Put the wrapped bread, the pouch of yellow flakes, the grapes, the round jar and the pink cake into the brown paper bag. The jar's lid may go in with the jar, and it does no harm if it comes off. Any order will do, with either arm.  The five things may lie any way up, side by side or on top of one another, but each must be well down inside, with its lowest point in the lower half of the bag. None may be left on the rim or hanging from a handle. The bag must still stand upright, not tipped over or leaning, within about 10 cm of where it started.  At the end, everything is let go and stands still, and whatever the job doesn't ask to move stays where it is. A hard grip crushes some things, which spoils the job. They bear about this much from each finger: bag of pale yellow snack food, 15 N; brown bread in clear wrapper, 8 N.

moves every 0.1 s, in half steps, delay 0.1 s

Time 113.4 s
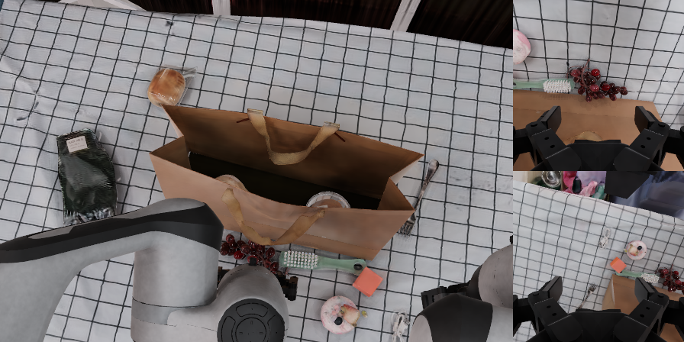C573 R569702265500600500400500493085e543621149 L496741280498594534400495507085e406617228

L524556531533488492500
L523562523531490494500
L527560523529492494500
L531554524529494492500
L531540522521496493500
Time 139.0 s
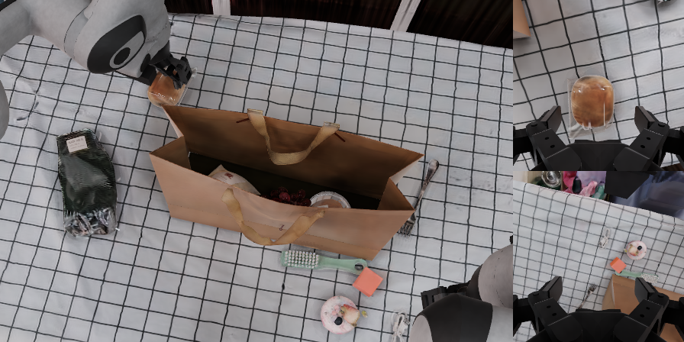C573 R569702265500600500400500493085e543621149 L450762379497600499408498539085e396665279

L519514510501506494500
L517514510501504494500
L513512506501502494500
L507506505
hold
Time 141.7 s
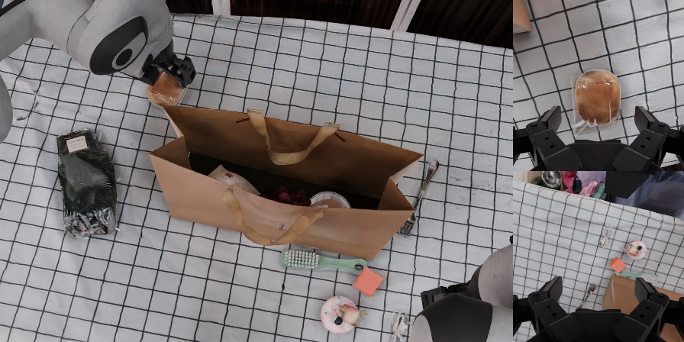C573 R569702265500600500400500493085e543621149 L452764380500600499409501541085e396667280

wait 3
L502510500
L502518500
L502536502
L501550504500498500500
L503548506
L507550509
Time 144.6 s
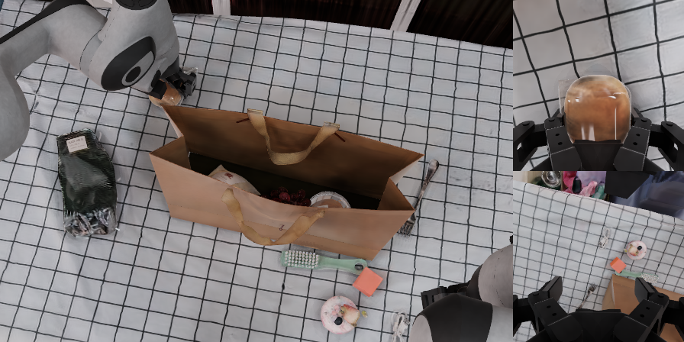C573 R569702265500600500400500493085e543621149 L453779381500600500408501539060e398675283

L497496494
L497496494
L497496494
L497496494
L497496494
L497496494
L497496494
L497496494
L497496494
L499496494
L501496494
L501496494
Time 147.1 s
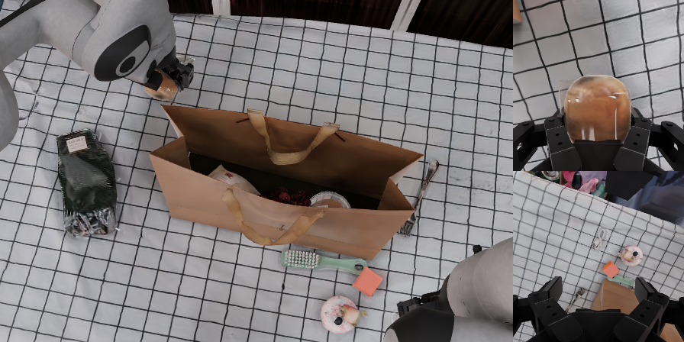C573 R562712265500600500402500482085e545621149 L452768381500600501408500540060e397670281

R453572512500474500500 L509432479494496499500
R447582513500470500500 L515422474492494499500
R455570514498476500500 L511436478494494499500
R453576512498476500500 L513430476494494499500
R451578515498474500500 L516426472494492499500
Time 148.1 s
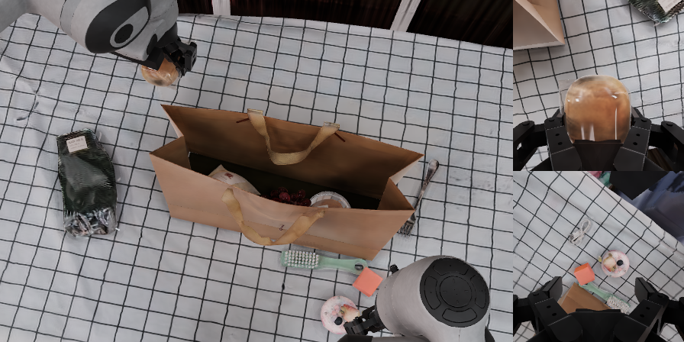C573 R547737265500600502411501455085e549616161 L457740374499600496407500536060e397656275

R453576510496476499500 L515436476494492499500
R457580508496478499500 L517430476494492499500
R459582510496480501500 L521426473494492499500
R457588510496478501500 L524416471492490499500
R465574509496482501500 L519432479494492499500
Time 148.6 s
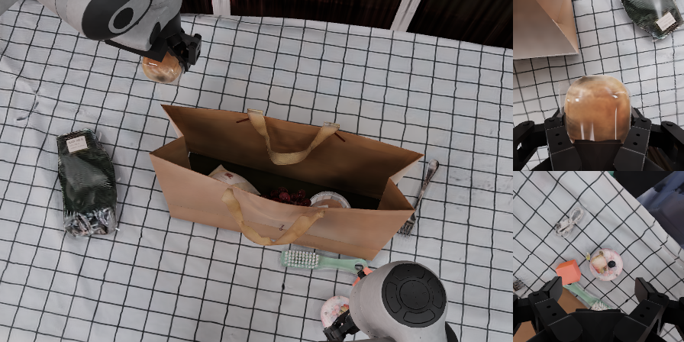C573 R541748266500600502417501445085e550613173 L460728370498600493406501534060e398651273

R471572508496486499500 L525430476494490499500
R477570507496488501500 L531428474494490497500
R479572509498490500500 L538420469491490495500
R481560507498492500500 L531434478493492495500
R485546506496492501500 L539438473494490497500
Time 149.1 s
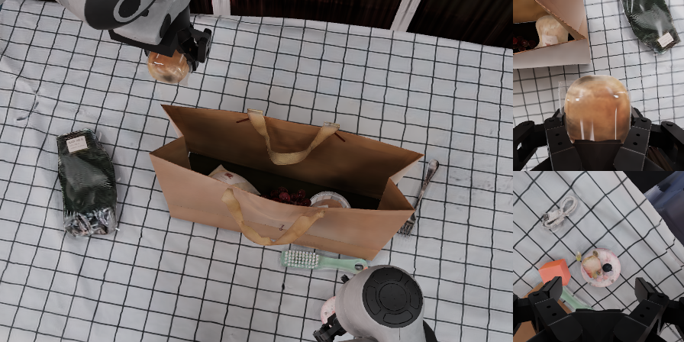C573 R537759266500600502420501440085e548612187 L465716363497599490405500531060e401645270

R487530506496494501500 L548442467494490497500
R487518508498494500500 L559440458492488497500e524488499
R485512512 L550452467494492497500e520494501
R485510512 L560458464492492497500
R487512512 L567466459492492497500
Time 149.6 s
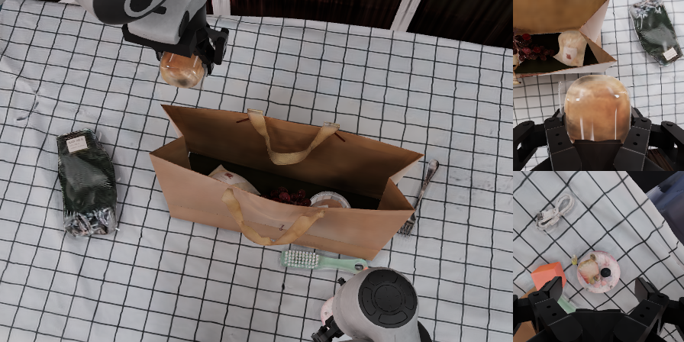C573 R537762265500600501421500439085e547612193 L473706355497599487404500528060e404642268

R491512507 L574468452490490497500
R497510504 L561474462494492499500
R500506502 L565478459494492499500
L569482455494492499500
L575486446492490499500
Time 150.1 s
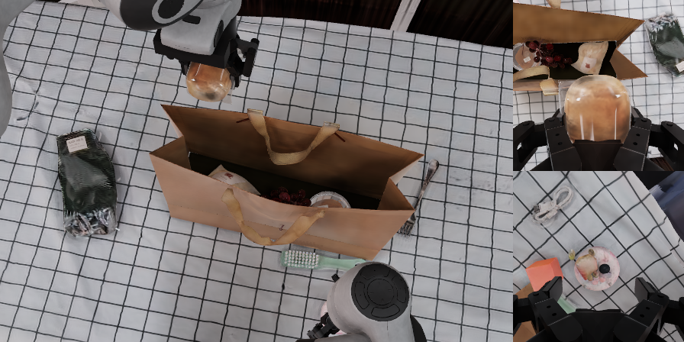C573 R535764266500600500422500437085e546612197 L483703348497599484403501525060e407640268

R502494500 L561488458494492499500
R502494498 L565490455494492499500
R502494498 L568490453494492499500
R502494498 L577492445492492499500
R502494498 L563492457494494499500
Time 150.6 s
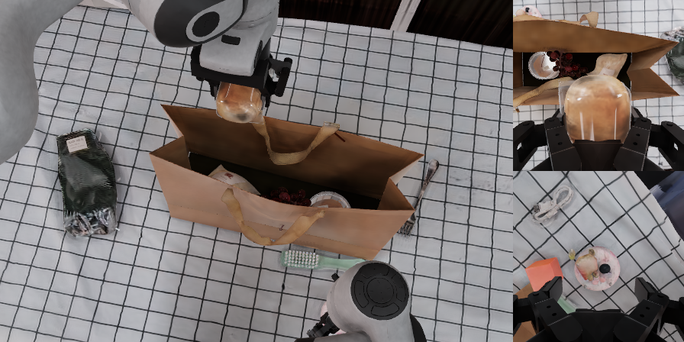C573 R535764267500600500422500437085e546612197 L495702338497598481402501521060e411639268

R502494498 L567492455494494499500
R502494498 L570490452494492499500
R502494498 L578490447494490499500
R502496498 L565490459494492499500e527504508
R501498496 L569490457494492499500e530506510
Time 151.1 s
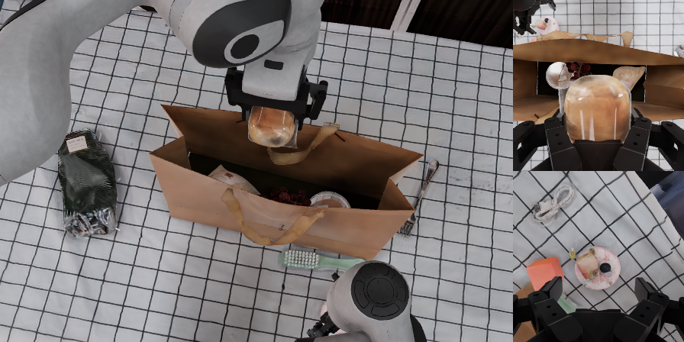C573 R535764267500600500422500437085e546612197 L505702329496598478402500519060e416639268

R503500494 L572490452494492497500
R503500494 L576492450492492497500
R503500494 L567494457492494497500
R501500496 L563494461492494497500
L556496466491494495500
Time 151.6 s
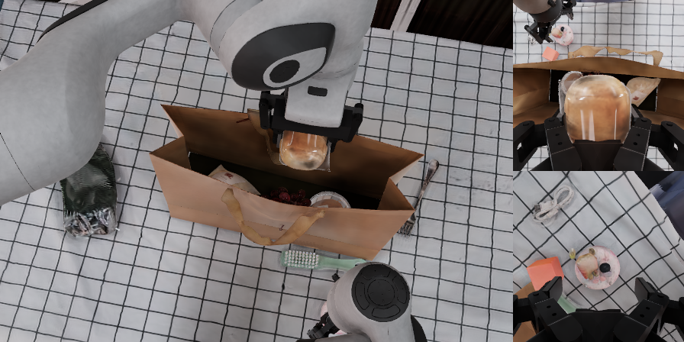C573 R535763267500600500422500437085e546612196 L516701320495597477401499516060e421639268

L551496473491494495500
L547496478491494495500
L544496482491494495500
L541496487491494495500e519522520
L539496489491494495500e519524520
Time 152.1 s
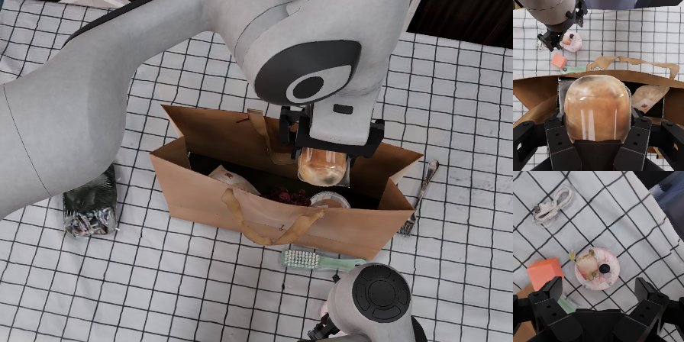C573 R536763266500600500422500438085e546612196 L522701315495597476401498515060e424639268

L537496491491494495500
L537496491491494495500
L537496493491494493500
L534494496491496493500
L530494500491496493500
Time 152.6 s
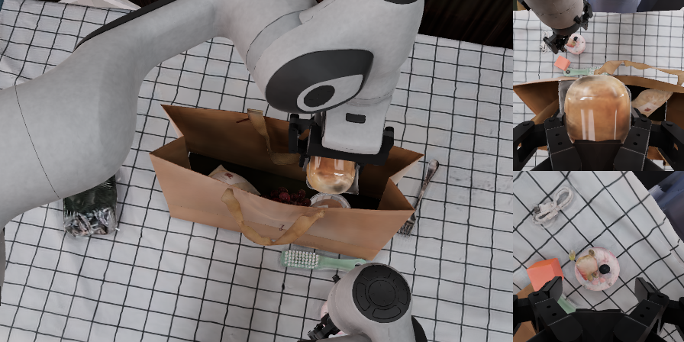C573 R536763266500600500422500438085e546612196 L525702312494597476401497514060e425639269

L527494503491496493500
L525494505491496493500
L525494505491496493500
L525492505491496493500
L523494503491496495500
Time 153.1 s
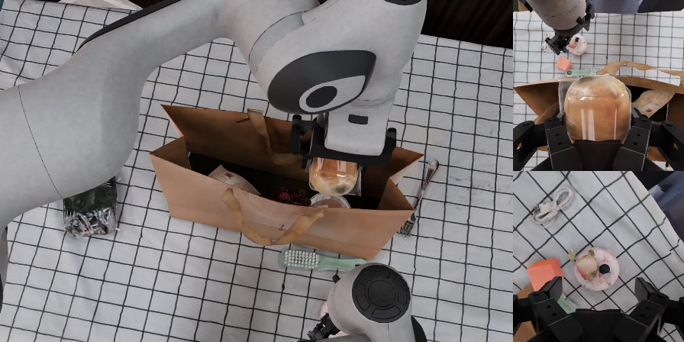C573 R536763266500600500422500438085e546612196 L526702312495597475401498514060e426639269

L517494504493496495500
L510496503
L502496502
L498496500
L496496499
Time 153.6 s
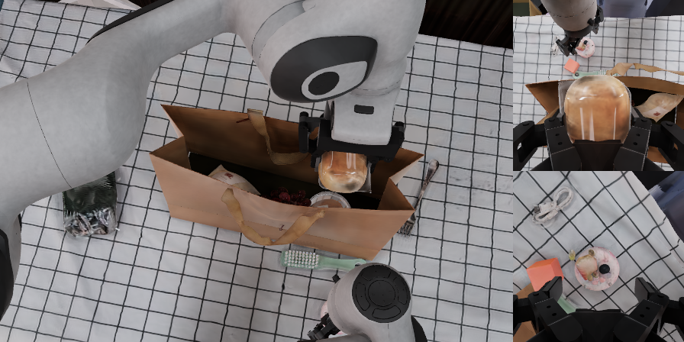C573 R536763266500600500422500438085e546612196 L529701312498596471401502512060e427642272

L496496499
L496496499
L496496499
L496496499
L496498499
L496498501
L496500501
L496502499
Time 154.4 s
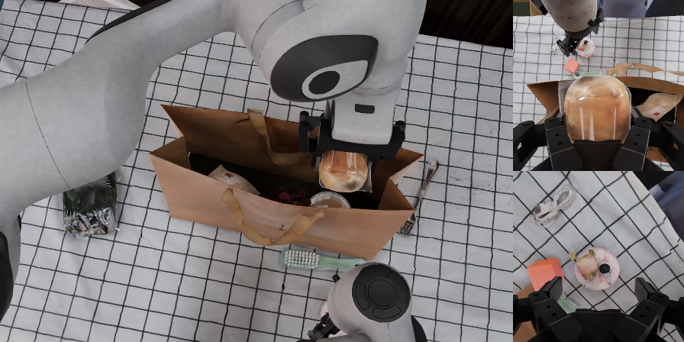C573 R536763266500600500422500438085e546612196 L529700312498596472401501512060e427642271

L496504499
L496506499
L496506501
L496506501
L496504501
hold
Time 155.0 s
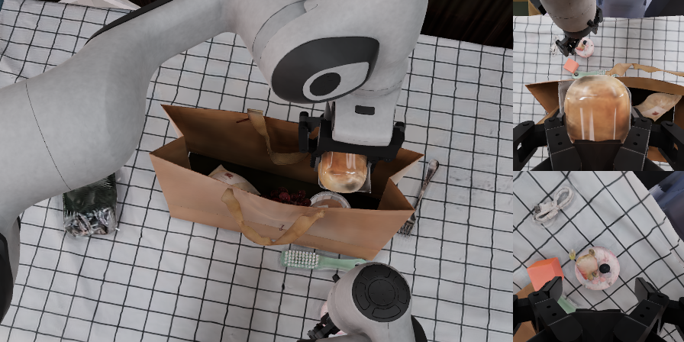C573 R536763266500600500422500438085e546612196 L528701312497596472401501512060e427642271

hold
hold
hold
hold
hold
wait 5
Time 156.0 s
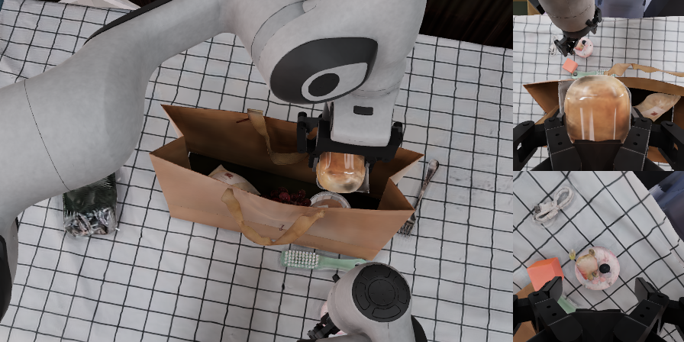C573 R536763266500600500422500438085e546612196 L528701312497596472401500511060e427641271

hold
hold
R502512500 L502518502
R502522500 L503536504
R504540499 L503564506500504500500
R506556499 L503588510
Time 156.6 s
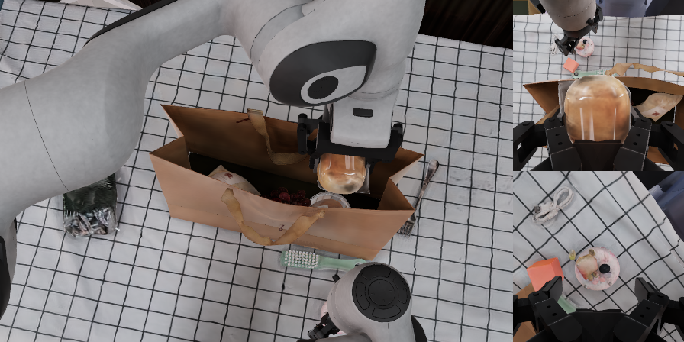C573 R536764266500600500422500438085e546612197 L528703312498596472401501511060e426642271

R506560499 L504586512
R506560497 L504594514e495550537
R504554499 L508598515e494560543
R504542503 L512586513
R503536506 L515594508502502498500
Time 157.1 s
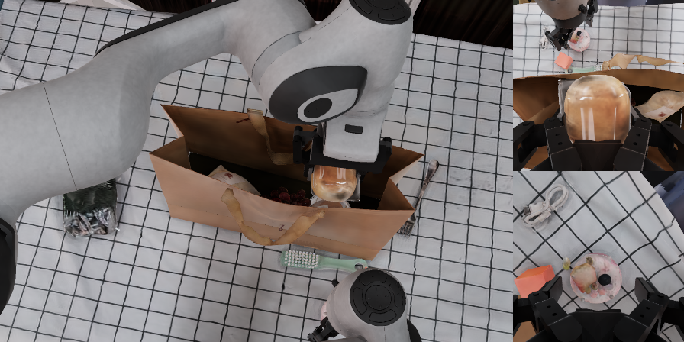C573 R536771265500600500422500438085e545614206 L527717313496596473401500514060e425645274

R501534508 L515600506
R501530510 L515586504
R501526508 L516590500506498499500
R501520508 L518588500510498499500e494554531
R501516508 L518580500510498499500e496554531
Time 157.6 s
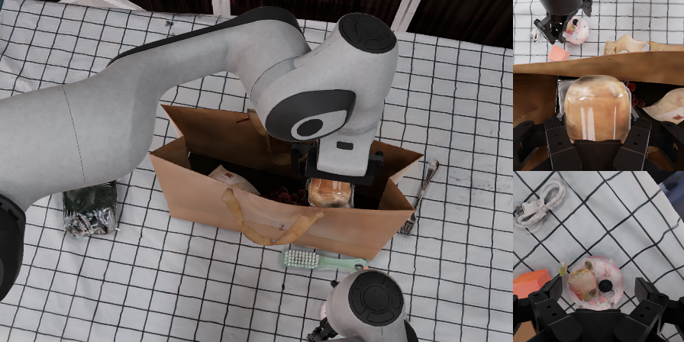C573 R536774265500600500421500438085e544615211 L528732314497597474401501515060e424651277

R501514508 L520576495508498499500
R501512508 L518568496506496497500
R503512506 L516562500506496497500
R502510502 L512554502506496499500
R500506502 L512544502e497546523
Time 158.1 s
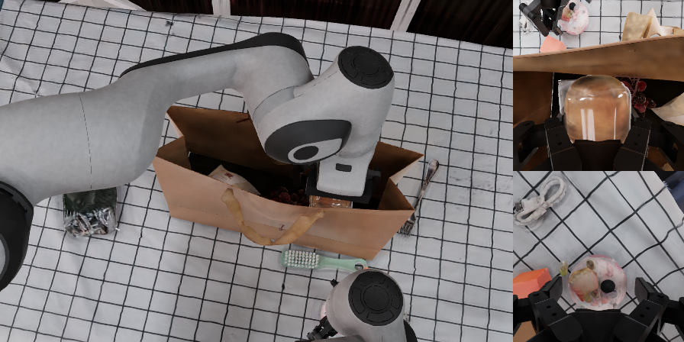C573 R536776266500600500422500438085e544616213 L529744312498598479401501516060e423656280

L512538502e497546523
L514534502
L516532500
L516532500502496498500
R500496498 L516532500
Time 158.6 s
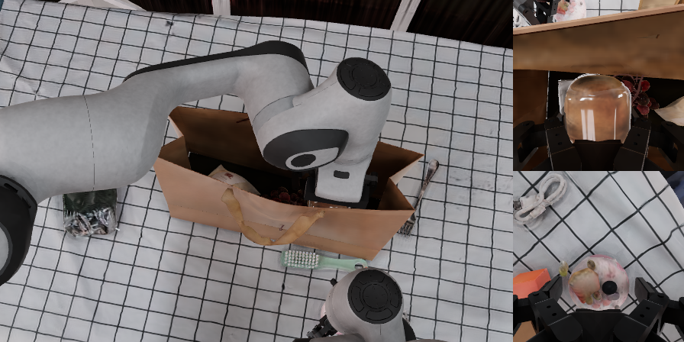C573 R536777267500600500422500438085e543617215 L529747313497598480401500516060e422658282

R500496498 L516530500
R500496498 L514526500e496540517
R500496498 L512522502e498538516
R500496498 L512518502
R500496498 L512516500
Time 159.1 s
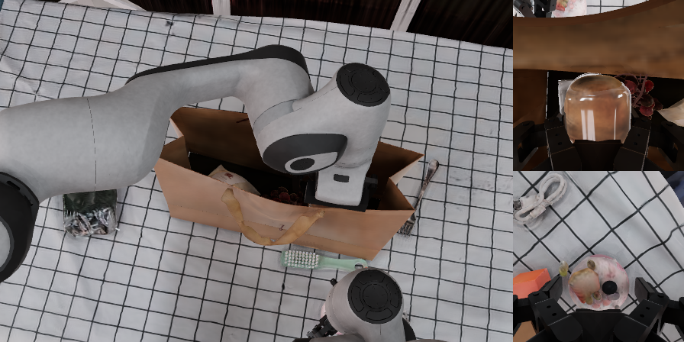C573 R536777267500600500422500438085e543616215 L529750312497598481401501516060e422660282

R500496498500500500460 L512514500502496500516
R500496498500500500460 L510512499500496500516
R500496498500500500460 L508508497500498500515
R500496498500500500460 L502504500
R502498498500500500460
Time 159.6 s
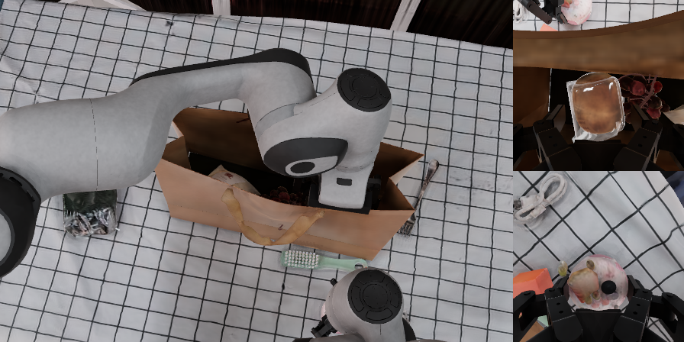C573 R536776267500600500422500438061e543616215 L531752312499598482401502514076e422663284

R501498496500500500460 L497498504
R501498496500500500460 L497496506
R501498496 L499496506
R501498496 L501498504
R501498496
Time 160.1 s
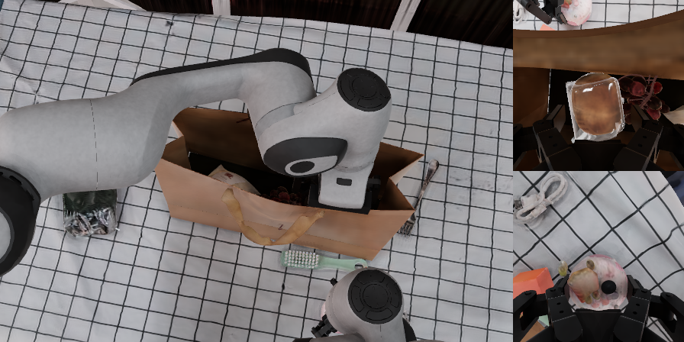C573 R536776267500600500422500438060e543616214 L531752312499598481401501514076e422664284

hold
hold
hold
hold
hold
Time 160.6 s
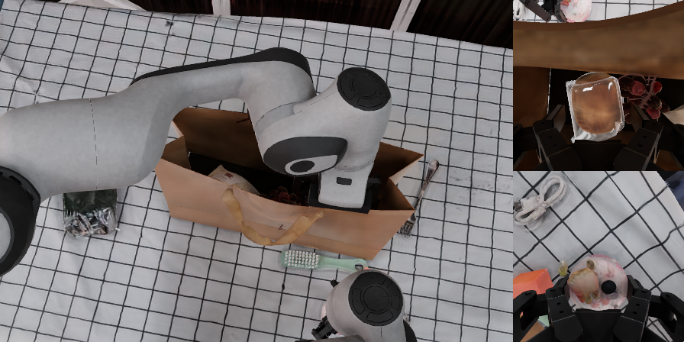C573 R536776266500600500422500438060e543616214 L531752312499598481401501514076e422664284

hold
L498478502498500502500
L497456504496500503500
L495428507492500501500
L495406507490500501500
L493396505488500500500
R500490500 L491392505488502500500e502472488
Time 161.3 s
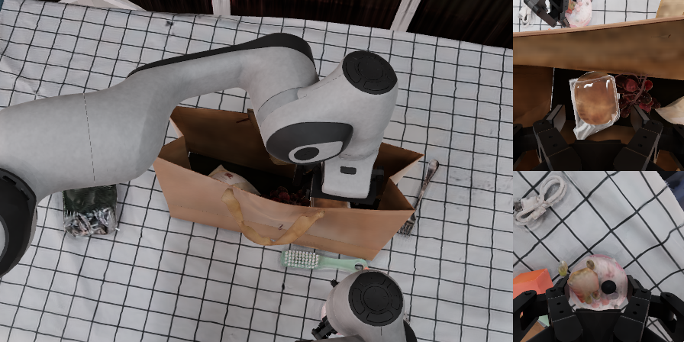C573 R536776266500600500422500438060e544616213 L530741314497598479401500513076e422662283

R500478500 L488394504488502500500e504474487
R500468502 L490398501488502500500
R501436504 L492386497490502499500
R501408504502502500490 L491372493492504499500
R503376506502510500490 L493358491494504499500
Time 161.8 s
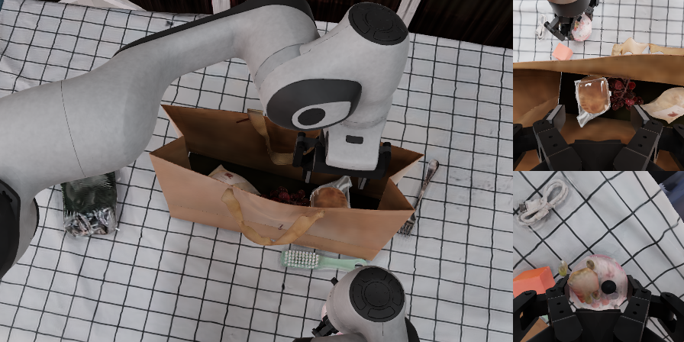C573 R536772266500600499422499438060e545615207 L529723314497597474401500512076e423658281

R505354509504516497490 L494348489
R506340513504526497490 L482352486
R506334517503534496490 L472360484500502500500
R506352517503532496490 L445406481502502500500
R507372519503530494490 L423450480504500499500
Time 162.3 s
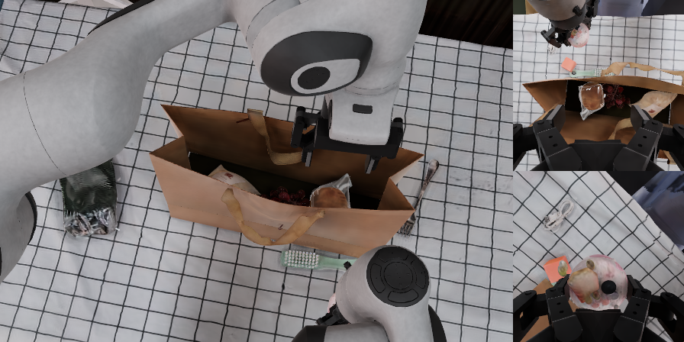C573 R536747267498600497415497447060e549612177 L527697312496596474401500512076e423650277

R506392517503528494490 L402488477504498497500
R504428516501522494490 L412510475
R504432518499522494490 L409520470500498498500
R505428520499524494490 L415522465501498496500
R505416522499526494490 L414522459503498496500
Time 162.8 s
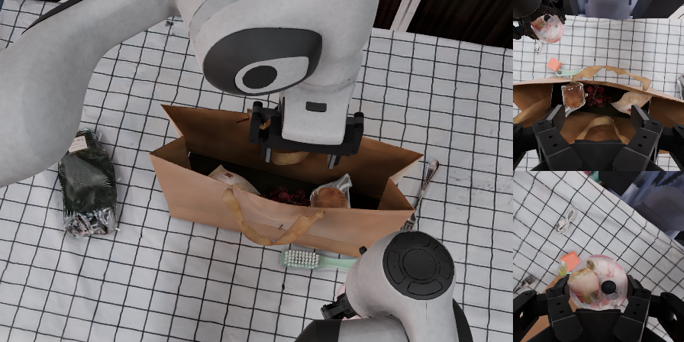C573 R537728268499600498409498459060e550616161 L511692312495597477401498510076e411645272

R503426522499522494490 L432518461503498496500
R501422526501524494490 L430518461503496494500
R500420530499528494490 L426520461503496494500
R499414536499530496490 L418522460505494493500
R498428533499526496490 L435520464503494492500e411504453
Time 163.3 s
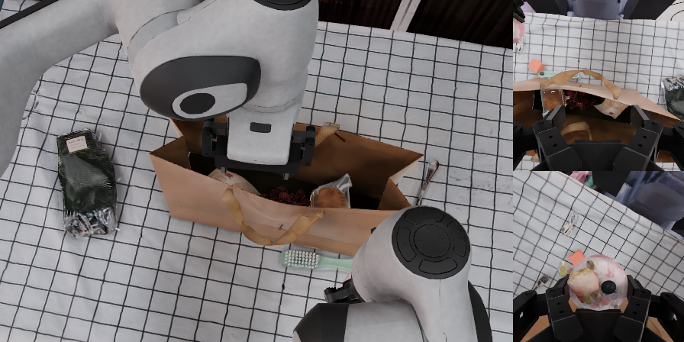C573 R537714271500600497404499471060e549617158 L496693308494598481400496509076e396643266

R494434547499528496490 L433522465505494491500e409510450
R492440558499532496490 L429522463505494491500
R487440570497536496490 L420522460505496491500
R489456566496530497490 L437520466505496491500
R485472583494530499490 L433522467505496491500
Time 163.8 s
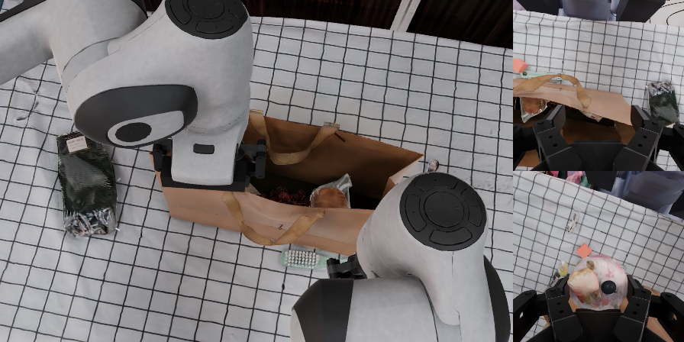C573 R537700277502600499401502488060e547616160 L480694304494599484400495505076e381644256

R483486597494532499490 L429522467507496491500
R478492610492536499490 L421524464507498491500
R481498597492530499490 L435522466507498491500
R479508602492528499490 L429520465507498491500e423536434
R478516606494528499490 L423520464507498493500e423538425
